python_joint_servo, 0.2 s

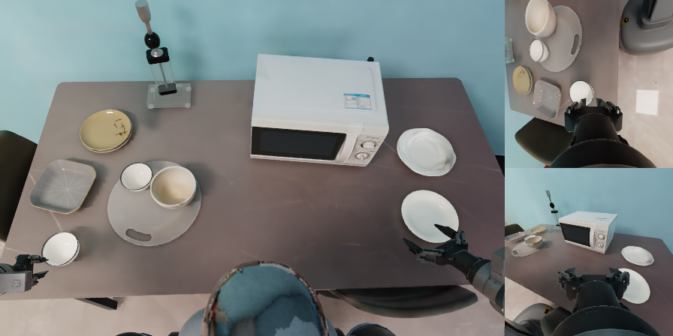R joints -129 51 108 121 51 -35 -51, 294 -454 254, 73 31 -60, 37 -93 -4, 103. L joints 149 -33 -106 -106 8 -15 54, 255 601 105, 37 1 -93, -93 0 -37, 31. Camera 15 19 1121, 48 -3 -87, -2 -100 2
right.servo_j([-2.255, 0.889, 1.881, 2.119, 0.885, -0.614, -0.896])
right.gripper.move(0.103)
left.servo_j([2.602, -0.574, -1.856, -1.850, 0.132, -0.265, 0.940])
left.gripper.move(0.031)

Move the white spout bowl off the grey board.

left.servo_j([2.590, -0.529, -1.844, -1.854, 0.124, -0.233, 0.946])
